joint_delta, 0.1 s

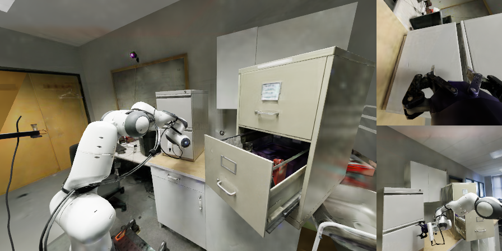R joints 5 25 1 -101 114 135 -33, 785 204 274, 67 72 -17, 22 2 97, 87. Camera -84 -493 639, 81 53 -24, 54 -84 -5

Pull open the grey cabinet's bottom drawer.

R502503500505503504498500
